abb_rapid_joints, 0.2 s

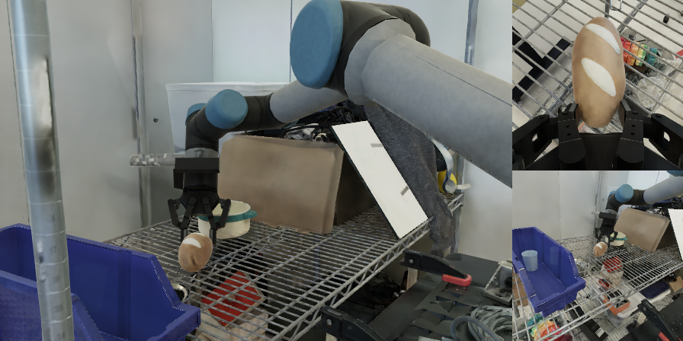R joints -196 -22 40 -82 -75 -152, 776 -16 25, -34 38 -86, 74 67 0, 44. Camera 61 604 368, 65 -73 -20, -75 -67 0
MoveAbsJ [-196.1,-21.8,40.1,-82.0,-74.6,-152.1], vmax, fine, tool0;
g_MoveTo 43.6;

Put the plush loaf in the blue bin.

MoveAbsJ [-196.1,-23.6,39.4,-79.3,-74.6,-152.1], vmax, fine, tool0;
g_MoveTo 3.4;
